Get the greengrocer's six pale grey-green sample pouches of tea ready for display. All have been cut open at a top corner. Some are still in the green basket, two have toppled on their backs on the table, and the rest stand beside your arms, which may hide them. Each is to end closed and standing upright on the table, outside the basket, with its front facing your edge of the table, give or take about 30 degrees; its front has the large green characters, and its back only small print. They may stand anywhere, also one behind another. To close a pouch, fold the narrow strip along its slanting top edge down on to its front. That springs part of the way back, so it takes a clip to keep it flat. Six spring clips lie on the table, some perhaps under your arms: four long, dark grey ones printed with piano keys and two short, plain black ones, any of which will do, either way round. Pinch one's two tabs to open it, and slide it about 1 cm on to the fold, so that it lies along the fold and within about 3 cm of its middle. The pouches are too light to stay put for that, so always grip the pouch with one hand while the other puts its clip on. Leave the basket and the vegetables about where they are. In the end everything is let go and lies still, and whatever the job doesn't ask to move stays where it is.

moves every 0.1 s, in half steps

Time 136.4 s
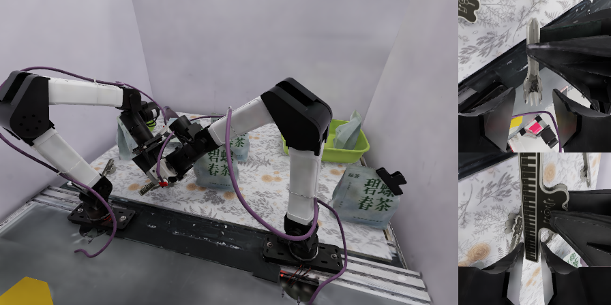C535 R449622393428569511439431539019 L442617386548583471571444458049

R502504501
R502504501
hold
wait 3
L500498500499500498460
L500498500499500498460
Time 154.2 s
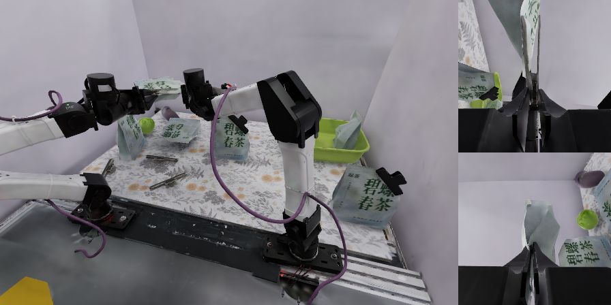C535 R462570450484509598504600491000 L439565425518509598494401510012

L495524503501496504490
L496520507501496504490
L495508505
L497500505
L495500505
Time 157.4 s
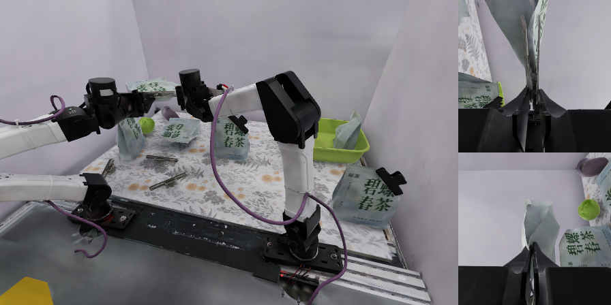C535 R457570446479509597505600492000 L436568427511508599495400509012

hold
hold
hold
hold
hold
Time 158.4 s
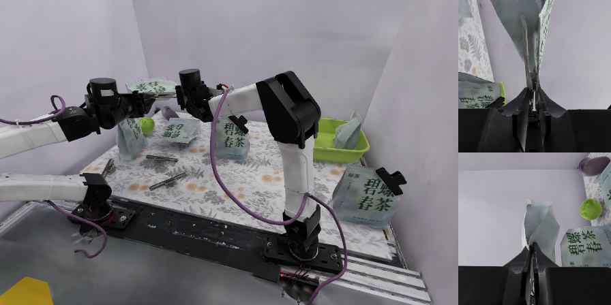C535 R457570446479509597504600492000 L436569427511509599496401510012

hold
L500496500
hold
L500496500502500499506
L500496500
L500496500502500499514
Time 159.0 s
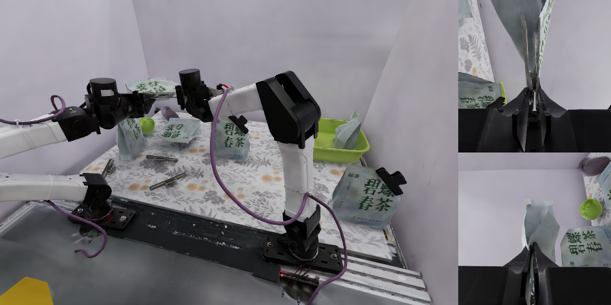C535 R457570446479509597504600492000 L436569427511509599497401510013

hold
L500496500
L500496500501500498490
L500496500501500498492
L500496500501500498494
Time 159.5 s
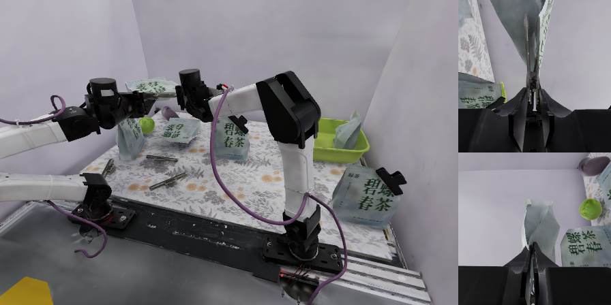C535 R457570446479509597504600492000 L436569427511509599497401510016

hold
hold
L500498500499500498506
L500498500499500498506
L498500501500498500530
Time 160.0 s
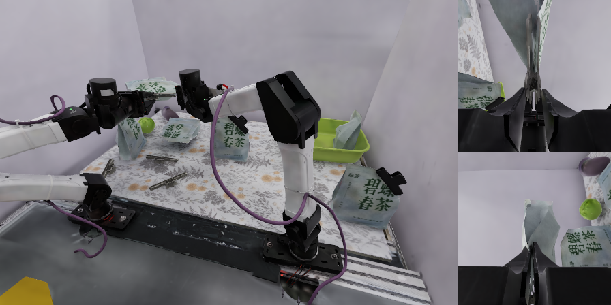C535 R457570446479509597504600492000 L436568427511509599497400509025

L496502499498498501526
L492504494498496501519
L489506490499494502500
L480508480497490503500
L472512470495486505500
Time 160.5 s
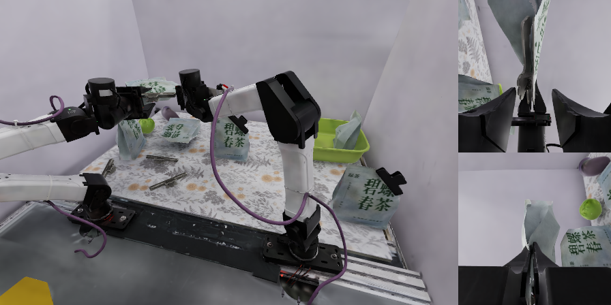C535 R457570446479509597504600492000 L435568426509508599496400508047

L479518450495492512500
L485520434494498518500
L471476454494500533500
L453434486495498545500
R491534482484480479500 L421388523496480540500
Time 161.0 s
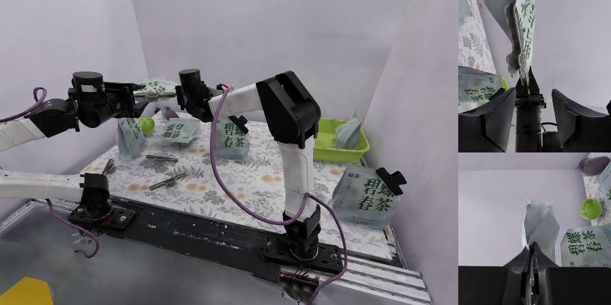C535 R457570446478509597504600492000 L431559418509508599503400507047

R484568461470458458500 L420380535495476536500
R500582419451434440500 L446410539491478527500
R520578381441416433500 L466432542488480518500
R555546364442418443500 L482462536489486513500
R572516355447422454500 L487476530490490509500
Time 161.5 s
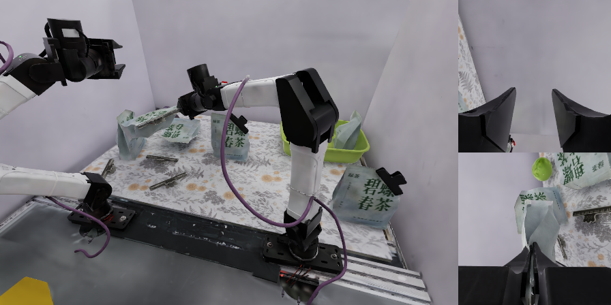C535 R459582432454543577538589474000 L419536427488507599507401507047

R572500351453428465500 L490492517492494508500
R572500351458432468500 L490498509493496506500
R579512351464432464500 L496504501493500506500
R586518353468432459500 L500510500493502506500
R598524361480428454500 L502514499494502508500
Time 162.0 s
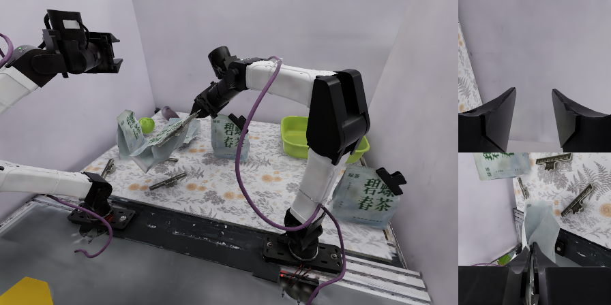C535 R472580409441565548563574477000 L417533429485507599507401508047

R605524363487422452500 L504516499494502508500
R618530374498412445500 L504516499494502508500
R627534384507404440500 L504516499493502506500
R632538405516396436500 L504514499493502506500
R636542421520390433500 L504512499495502505500
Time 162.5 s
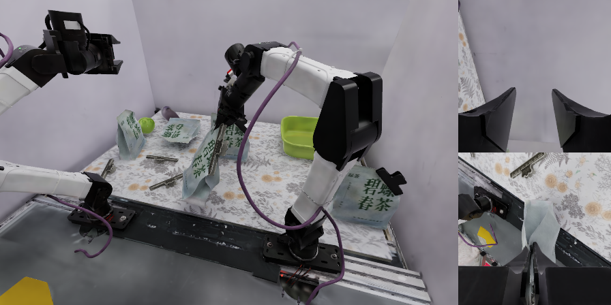C535 R489583395447580529585552511000 L417534428485508599508401509047

R635540438522386432500 L504508499
R632538453520384433500
R631536464516382434500
R631534470509380433500
R624530476502380437500
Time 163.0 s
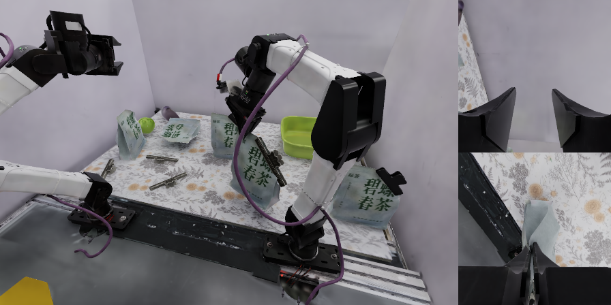C535 R511588391465592517566511574001 L417535429485509598510401511047

R616528478495380443500
R608532478491402457500
R600538478490424470500
R587544469485456481500
R574550458483478490500
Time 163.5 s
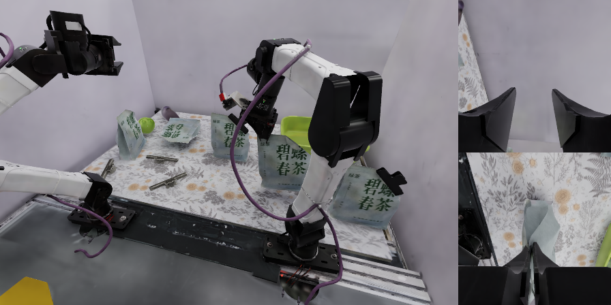C535 R525593392477597509530498596001 L417535429485509598510401511047

R556538454484490494500
R543530458485496498500
R527520462485496498500
R522518465483498498500
R516514467481498499500
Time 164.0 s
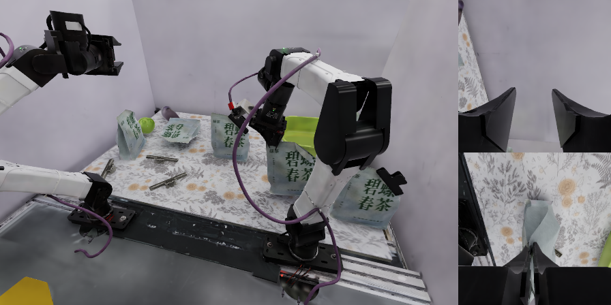C535 R532597390478597509528497596001 L417535428485509598510401511047

R514512467481498499500
R512510466481496499500
R510510466481496499500
R509510464481496499500
R509510464481498499500
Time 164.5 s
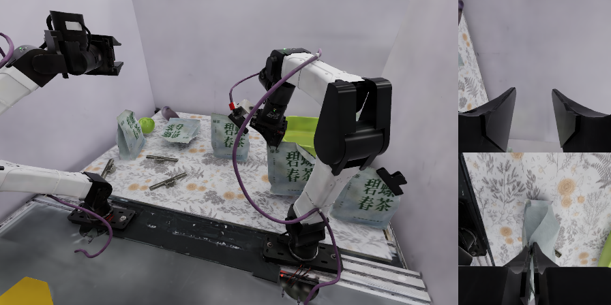C535 R532598390478597509528498596001 L417535428485509598510401511047

R510510466481498499500
R508506467483498498500
R507504471485498498500
R505504478487500497500
R503504487491500498500
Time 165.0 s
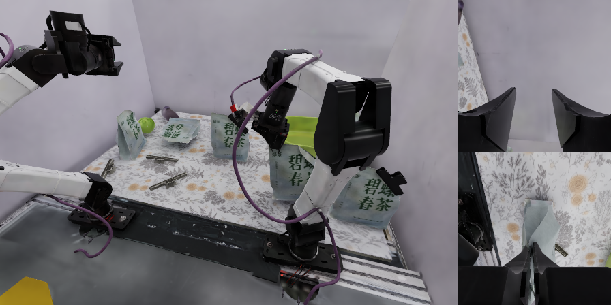C535 R533598386478597502526504596001 L417535428485509598510401511047

R501502496
R500502500
R499502504
R499500504
R499500504
